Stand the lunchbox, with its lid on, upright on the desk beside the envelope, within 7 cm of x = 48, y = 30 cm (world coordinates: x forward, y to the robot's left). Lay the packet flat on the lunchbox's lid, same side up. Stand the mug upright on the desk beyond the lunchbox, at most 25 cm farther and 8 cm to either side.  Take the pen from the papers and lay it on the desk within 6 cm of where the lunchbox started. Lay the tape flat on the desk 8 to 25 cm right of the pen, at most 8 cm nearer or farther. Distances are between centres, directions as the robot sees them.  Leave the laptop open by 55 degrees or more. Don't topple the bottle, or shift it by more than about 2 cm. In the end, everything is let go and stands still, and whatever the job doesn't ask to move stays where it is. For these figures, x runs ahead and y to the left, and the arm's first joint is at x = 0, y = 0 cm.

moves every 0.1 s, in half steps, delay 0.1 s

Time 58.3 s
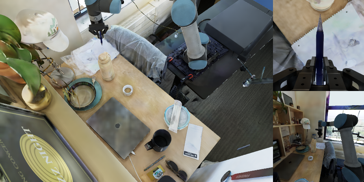C563 R444734472501600500401501486011

R650458350501548502490
R652476342501548502490
R651484337501546502490
R650488335501546502490
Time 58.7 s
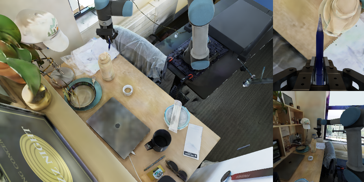C563 R462730453501600500400501506011

R649496334501546502490
R647504335501546502490
R642524333499544503490
R636542335499544503490
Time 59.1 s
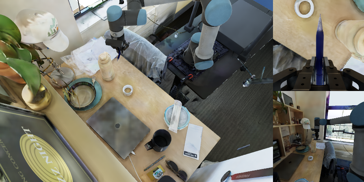C563 R479730433501600500403501525011

R620572340499542503490
R609596344499542503490
R591622353501538502490
R576642360501536502490
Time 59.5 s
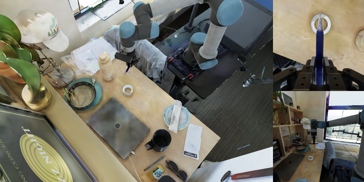C563 R493740414501600500409501542011

R564658367501534502490
R557670374501532502490
R551676377500530500490
R550678378500530500490
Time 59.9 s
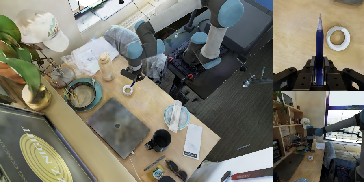C563 R501759398501600500416500554011

R542674397500526500490
R536670413500522500490
R527658441498516501490
R518646463498510501490
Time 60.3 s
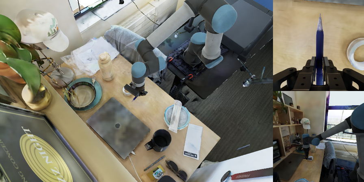C563 R505780385501600500422500562011

R512620481
R506596491
R504570495
R503554498
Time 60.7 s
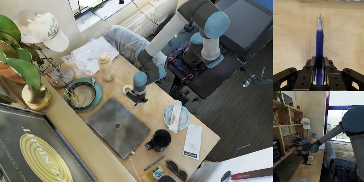C563 R506794383501600500423501564011

R502534499
R502522499
R503512501500500500517
R503506501500500500517
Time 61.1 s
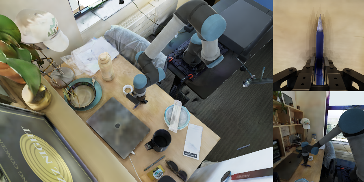C563 R506798383501600500423501564011

R503504501500500500517
R502502499501500502517
R502500499501500502510
hold
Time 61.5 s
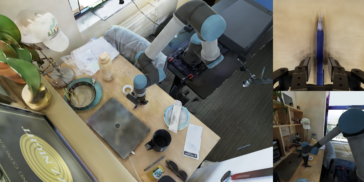C563 R506798383500600500423500564027

hold
hold
hold
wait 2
R498492489491500505472
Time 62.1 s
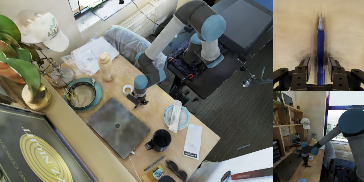C563 R507799383500600500423500564028

R500486477484502512472
R501472448466504528472
R501458422451506542490
R497462415448506546485
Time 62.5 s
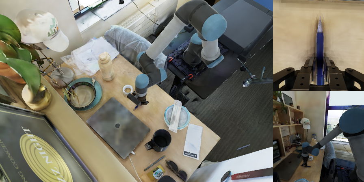C563 R507797379493599492424500565011

R493470415450506545489
R488488427462504533489
R485504441471504525489
R485518456481502514490
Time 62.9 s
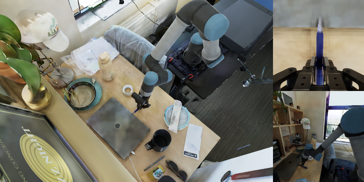C563 R505794370476593474426499567011

R484526465487500510490
R488524477493500504490
R492518486
R500500500
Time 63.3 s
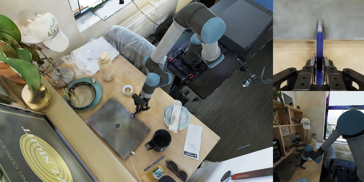C563 R504795366472591470426500567011

hold
R505490504
R509484511
R508484509
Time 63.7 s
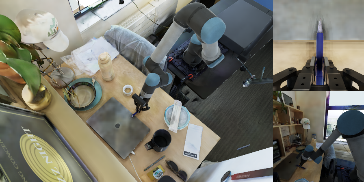C563 R504795366472591469426500567011

R505486509
R501490506
R500492504
R498494504
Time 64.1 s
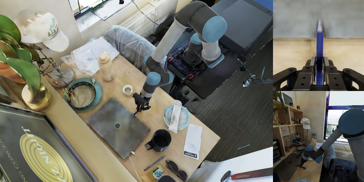C563 R505794367472591469426500567011

R497496502
R498496501
hold
hold
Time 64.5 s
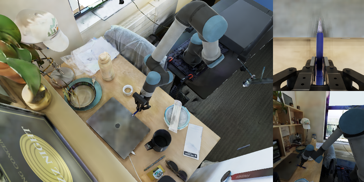C563 R505793367472591469426500567011

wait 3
R501500509505500497490
R502500518509498495490
R504496545519496486490
R504492568527492479490
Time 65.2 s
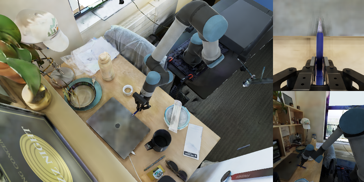C563 R505793369474592471426500567011

R505498581527492479490
R504508587524494481490
R502516572516496488490
R501524556509498492490
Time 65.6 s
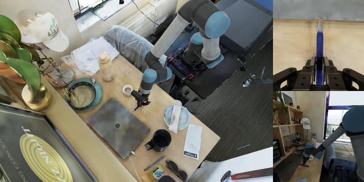C563 R506794378483597480424500565011

R500526535
R499526522
R500522512
R500518507
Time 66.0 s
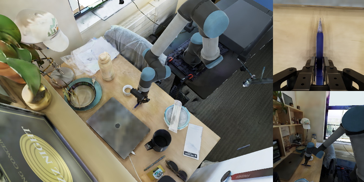C563 R506796382484597482423500564011

R500514504500500500517
R501512502500500500517
R501510502500500500517
R501508502500500500517
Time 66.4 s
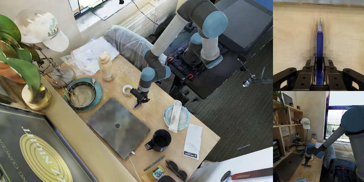C563 R506797383484597482423499564018

R501506502500500500510
R500504500
hold
hold
